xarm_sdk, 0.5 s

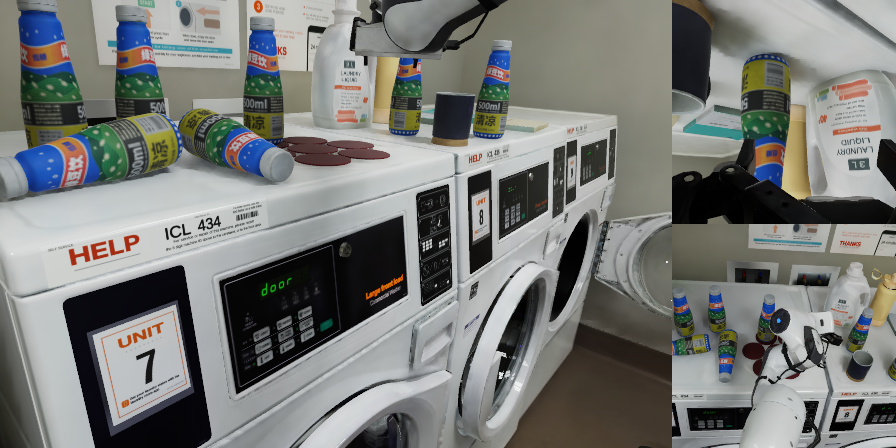R 730 -331 152, 47 -66 -59, 82 58 0, 85. Camera 202 432 145, 61 -72 -33, -75 -66 5
arm.set_servo_cartesian([730.1, -330.6, 152.2, -179.9, 54.1, 125.3])
arm.set_gripper_position(850)

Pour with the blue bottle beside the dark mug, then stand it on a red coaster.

arm.set_servo_cartesian([737.5, -392.5, 144.7, -180.0, 54.5, 127.7])
arm.set_gripper_position(849)
